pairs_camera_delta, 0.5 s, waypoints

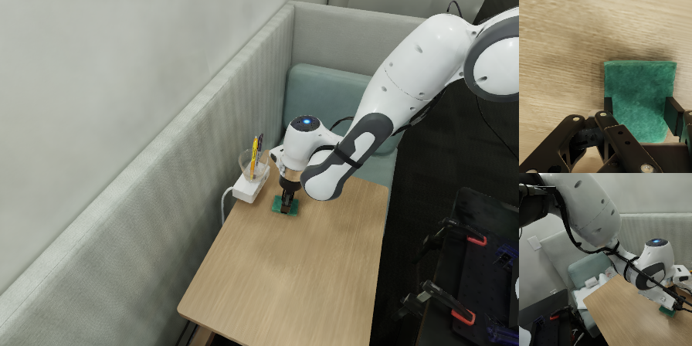R 86 103 953, -6 65 76, -21 73 -65, 51. Camera 796, 5 -66 -75

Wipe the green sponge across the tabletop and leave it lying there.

position x=+61 y=-44 z=+49 rotation rx=-0.6 ry=+0.5 rz=-1.2 grip=-40
